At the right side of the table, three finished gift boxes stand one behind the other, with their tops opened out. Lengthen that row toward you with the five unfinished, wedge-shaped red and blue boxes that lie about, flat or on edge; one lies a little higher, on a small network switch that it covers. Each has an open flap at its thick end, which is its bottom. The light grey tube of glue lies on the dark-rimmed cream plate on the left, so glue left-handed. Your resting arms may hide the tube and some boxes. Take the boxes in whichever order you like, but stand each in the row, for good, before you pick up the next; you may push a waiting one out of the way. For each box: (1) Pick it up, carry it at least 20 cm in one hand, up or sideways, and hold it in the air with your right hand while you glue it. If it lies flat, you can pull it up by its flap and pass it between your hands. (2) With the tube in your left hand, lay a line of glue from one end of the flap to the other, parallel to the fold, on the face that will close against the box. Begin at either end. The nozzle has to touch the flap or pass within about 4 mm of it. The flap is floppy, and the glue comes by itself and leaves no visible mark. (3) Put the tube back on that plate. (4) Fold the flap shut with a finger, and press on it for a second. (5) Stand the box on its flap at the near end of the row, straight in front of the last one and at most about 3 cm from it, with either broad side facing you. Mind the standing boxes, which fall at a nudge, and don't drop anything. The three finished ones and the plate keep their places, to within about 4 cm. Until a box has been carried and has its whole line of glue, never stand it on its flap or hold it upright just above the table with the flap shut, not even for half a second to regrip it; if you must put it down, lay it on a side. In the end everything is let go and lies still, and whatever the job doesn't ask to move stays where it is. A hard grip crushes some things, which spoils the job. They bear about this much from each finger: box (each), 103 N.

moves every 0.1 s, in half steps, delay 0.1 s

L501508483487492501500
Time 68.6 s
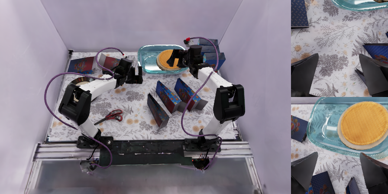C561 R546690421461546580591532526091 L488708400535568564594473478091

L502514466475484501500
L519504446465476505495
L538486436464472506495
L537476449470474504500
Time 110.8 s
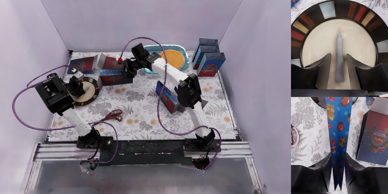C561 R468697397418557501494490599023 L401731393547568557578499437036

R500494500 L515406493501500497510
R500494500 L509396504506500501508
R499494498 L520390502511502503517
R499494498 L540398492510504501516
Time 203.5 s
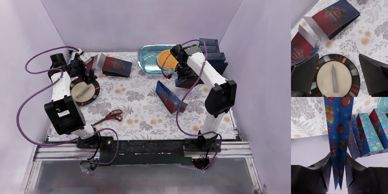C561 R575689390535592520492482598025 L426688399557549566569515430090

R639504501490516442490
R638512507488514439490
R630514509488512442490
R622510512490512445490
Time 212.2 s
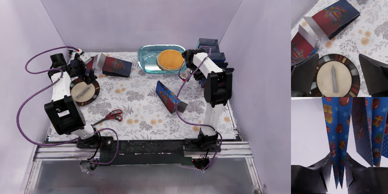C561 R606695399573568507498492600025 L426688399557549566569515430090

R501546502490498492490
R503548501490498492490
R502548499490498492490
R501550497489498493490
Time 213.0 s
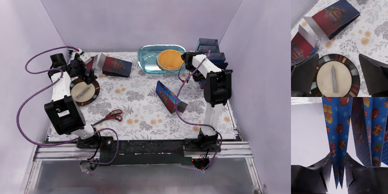C561 R606698399573568508498491600025 L426688399557549566569515430090

R502536496489498493490
R502536496489498493490
R502536496489498493490
R501532497489498493490
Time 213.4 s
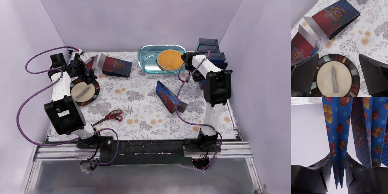C561 R606701399574567506498493600025 L426688399557549566569515430090

R500520500494498494490
R498504501
hold
hold
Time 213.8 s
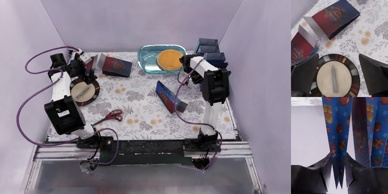C561 R606703399576565505496496600025 L426688399557549566569515430090

hold
hold
R502500499501502502524
R502500499501500502524
R500500500501500502523
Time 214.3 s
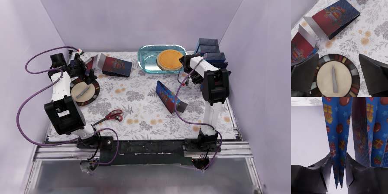C561 R606703399576565506496496600046 L426688399557549566569515430090

hold
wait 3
R492490495
R484482493498500501500
R475474494
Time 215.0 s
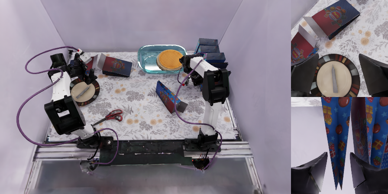C561 R606704399576565506496496600048 L426688399557549566569515430090

R468466494501500502500
R460458499506498501500
R458458497506498501500
R458454493506496501500
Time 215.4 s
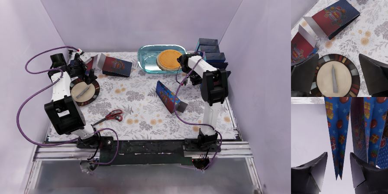C561 R602701399576565507494497600048 L426688399557549566569515430090

R457448491508496502500
R443440488513496506500
R429430485518498510500
R424432476524510523507
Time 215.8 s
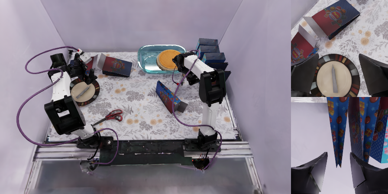C561 R595697399576565510490496599048 L426688399557549566569515430090

R426444464525520534507
R435462451523532542509
R440478441521538546500
R436486438519542550507
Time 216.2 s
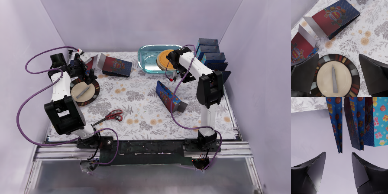C561 R583692396566574513499484599058 L426688399557549566569515430090

R430490435520542551500
R422490438520544551508
R416490437520544551505
R412490441520544551508
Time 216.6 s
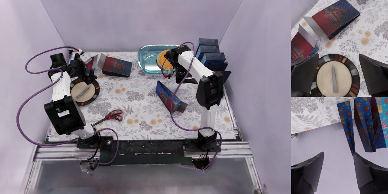C561 R575693389554584508518479596065 L426688399557549566569515430090

R410490442521544553505
R411488447521546553507
R410486450522546555500
R412488456522546555506
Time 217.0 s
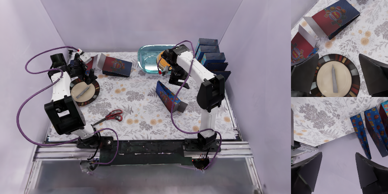C561 R564693382537593507539478589073 L426688399557549566569515430090

R412492460520544556500
R415496461517544555500
R415498465517544555500
R413496469516542556500
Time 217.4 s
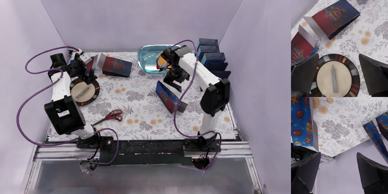C561 R555693376518598510559481578077 L426688399557549566569515430090

R417494476515540554500
R428492486512530547500
R437494489511526540500
R444498492509522537500
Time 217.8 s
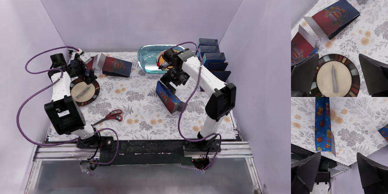C561 R547693372501599513574490567077 L426688399557549566569515430090

R447500490508520535500
R455494495508516528500
R461494498507512524500
R467498499505508520500
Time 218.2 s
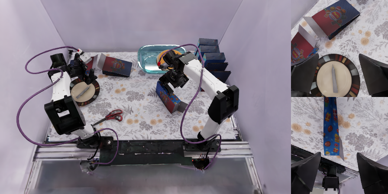C561 R543695370492599515580497560077 L426688399557549566569515430090

R472504496503506517500
R474506495503506517500
R475502497505504516500
R476496499507504515500
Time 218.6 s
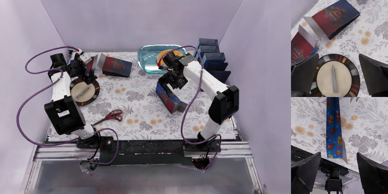C561 R542698369491599514582499558077 L426688399557549566569515430090

R475490501506502513500
R476486503506502513500
R478488502506502513500
R480488503506502513500
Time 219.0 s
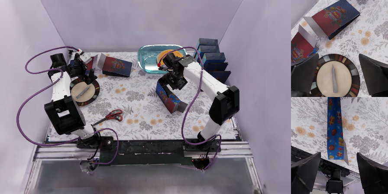C561 R541698369490598514582500558077 L426688399557549566569515430090

R480486503505502511500
R482488502504502510500
R487492501502500508500
R491494501
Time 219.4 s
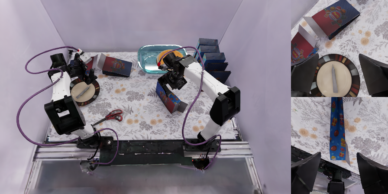C561 R540697369487598516582502557077 L426688399557549566569515430090

R497496502
hold
hold
hold
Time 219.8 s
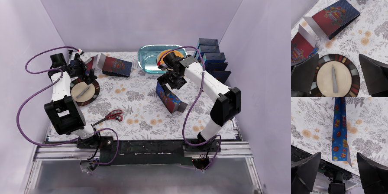C561 R539696369484597517582503557077 L426688399557549566569515430090

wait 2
R496518509503500501500
R490536518507502503500
R487562520506502501500
R487576520
R485582518
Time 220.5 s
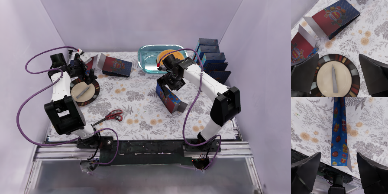C561 R538703370484597518582504557077 L426688399557549566569515430090

R485588518
R490586514499500498500
R490582511
R492560510
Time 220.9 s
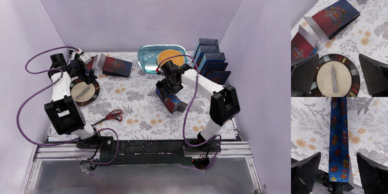C561 R537714371483597518582504557077 L426688399557549566569515430090

R494540506
R494522506
R498520504
R502518499495500496500
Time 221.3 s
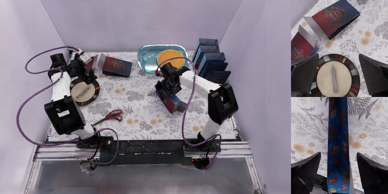C561 R536716372482597519582504557077 L426688399557549566569515430090

R504516495494500494500
R504508495495500496460
R503502498498500497460
R503496498499502498460
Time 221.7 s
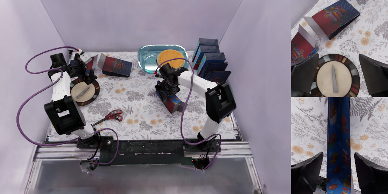C561 R536719372484597517582504557039 L426688399557549566569515430090

R503496498499502498461
R503496498499500498463
R503496498499500498464
R503496498499500498464
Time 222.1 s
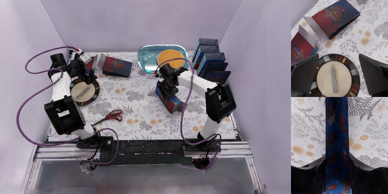C561 R536719372484597517582503557037 L426688399557549566569515430090

R508476490496500498490
R512456481492500495490
R504428491497496499490 L517498501502506496500
R491406505504490507490 L535496500505510492500
R483406515511488510490 L544496499505512492500
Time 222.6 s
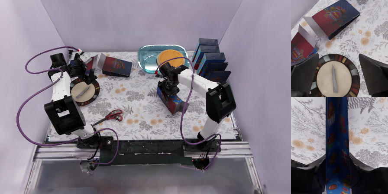C561 R537713370487598513582504557037 L427688398557549566569514429090

R484424508511480514490 L566496490506518487494
R489442497510472517490 L581492483508524486494
R488452491513464520490 L594492477508528483495
R486456492515462524490 L598490472507530481495
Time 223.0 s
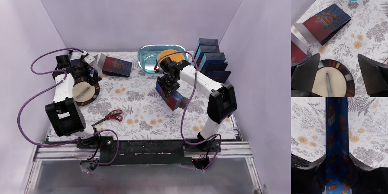C561 R536706371482597515577505563037 L438689395566546560563511423085

R486464492516460526490 L596490469506530480495
R486476492515460524490 L594490466506528480500
R486484499513468520490 L570490476507522484500
R483484503515468521490 L570490476508522483500
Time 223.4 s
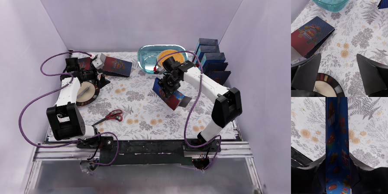C561 R535703368472595515566508575037 L451689390577540550552508415080

R483482503516468523490 L572488476508524483500
R484480501520464525490 L586492468507528481500
R484478505519470523490 L571490475507524484500
R483478506519470523490 L570488476507524484492
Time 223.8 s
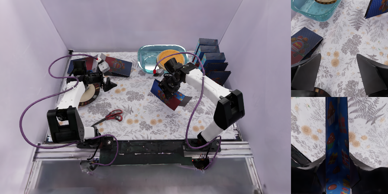C561 R534703367466593514557509582037 L461689385584534543543506410080

R483480506517468524490 L571488478508524483492
R482482502518464526490 L584492469507530481494
R485480502516470523490 L570490473507524484500
R482476502517468524490 L569488474507524484500
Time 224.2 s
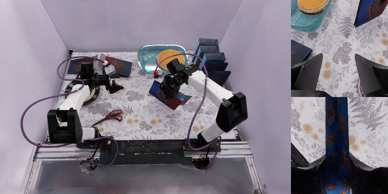C561 R534703366459590512546509588037 L472690381590528532532505405073

R480476503518466526490 L570488473508524486500
R481478500518464526490 L584492465505530485500
R484480501516468523490 L569492471504526488500
R479478501517468524490 L560494472503522489500
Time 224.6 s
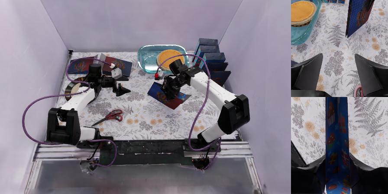C561 R533702365452587510534508594037 L483689375595523520519505402073

R479478501517470524490 L551502473501520490500
R482480502517470524490 L554510469498520492500
R482478502516472523490 L549510470498520492500
R483478503515476521490 L541508479498514492500
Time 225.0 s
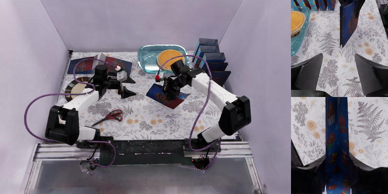C561 R532701364447584507523507597037 L491689370598519510509505401073

R483480503513482520490 L526506489499510494500
R485480502512482519490 L520506490498508497500
R487480501513482520490 L517504490498508497500
R488480503514482519490 L518506487498508497500
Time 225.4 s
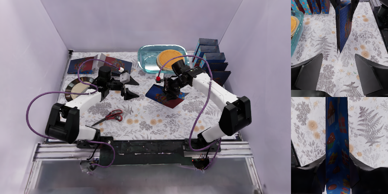C561 R532701364443582505516505599037 L495689367598517504504504400073

R487480501514482519490 L518508484498508497500
R487480501514482519490 L517512485497508499500
R485480502513482520490 L515512486497508499500
R487480501513482520490 L512510493
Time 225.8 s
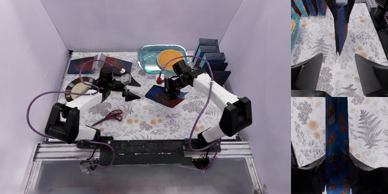C561 R531700363441581503511504599037 L497689365599516501501504400073

R487480501514482519490 L509510495
R488482500513484518490 L506508499
R488482500512488516490 L504508500
R488482503510490517490 L504508500
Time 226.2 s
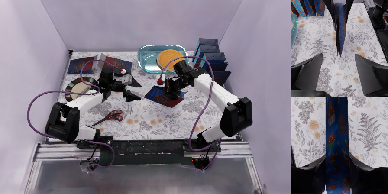C561 R531700363439579502505502600037 L498689364599516500499503400073

R489482505509492515490 L504508500
R489482505509494515490 L504506500
R490484504507496512490 L502504499
R492488502505496509490
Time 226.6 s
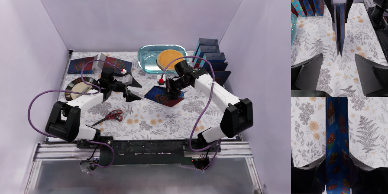C561 R531699363435576503503499600037 L498690364599516499499503400073

R495494503503498505490
hold
hold
R502504499
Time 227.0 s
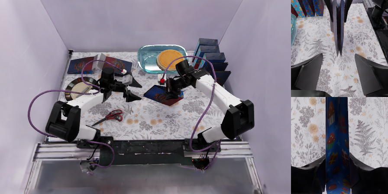C561 R530697364433574503502497600037 L498690364599516499498503400073

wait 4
L518500506502496499500
L535498511503492501500
L562502509506492501500
L571502513506490501500
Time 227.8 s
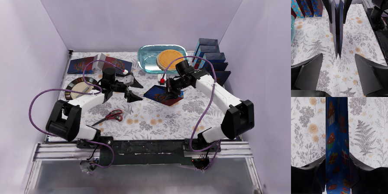C561 R530698364433574503502497600037 L501691363599516497497502400073

L557498516507490500500
L550494523506488499500
L543488528508488498500
L544484525508490498500
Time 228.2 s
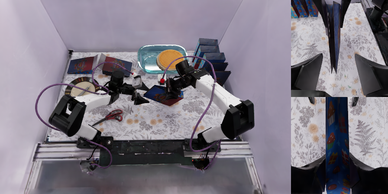C561 R530698364433574503502497600037 L510694361598518497496500400073

L544480522510492496500
L535472526511492495500
L531470528512492493500
L527472525510492494500
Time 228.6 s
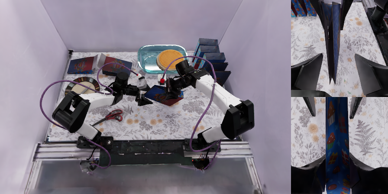C561 R530698364433574503502497600037 L514696361598519497497499400073

L528472523510494494500
L530472522511494495500
L530470522511496495500
L525470522511494495500
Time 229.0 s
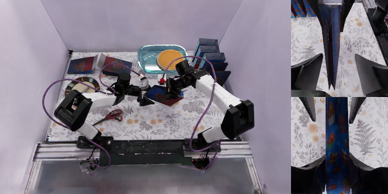C561 R530698364433574504502497600037 L517697360598519496496499400073

L519470523510494494500
L515472524510494494500
L512472523510494494500
L512472523509494495500
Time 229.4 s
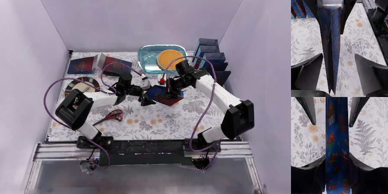C561 R530698364433574504502497600037 L518697361598519496496499400073

L511470521509494495500
L510472520509494495500
L507482512507496496460
L503492505503498498460
